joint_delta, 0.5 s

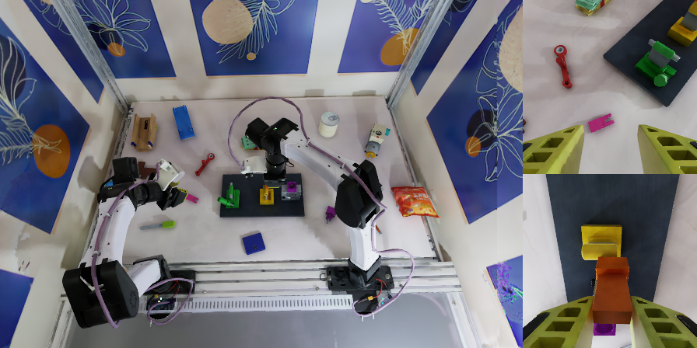R joints 43 113 104 -77 0 -47, 290 -47 134, 4 4 -100, 100 -1 4, 24. L joints 11 62 43 -43 39 50, 260 249 144, 48 -54 -70, -75 -66 0, 41. Camera -169 -15 949, 51 1 -86, -2 -100 -2

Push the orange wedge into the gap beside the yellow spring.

R510524527437531513476 L500500500500500500501
